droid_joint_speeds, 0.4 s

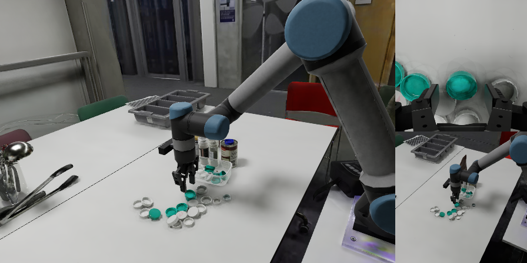R joints -176 -60 104 -134 -90 -2, 581 173 64, 0 0 -100, 9 -100 0, 49. Camera 69 754 617, 56 -72 -41, -80 -59 -6

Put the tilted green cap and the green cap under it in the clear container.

[0.00, 0.10, 0.03, -0.13, 0.00, 0.00, 0.42]
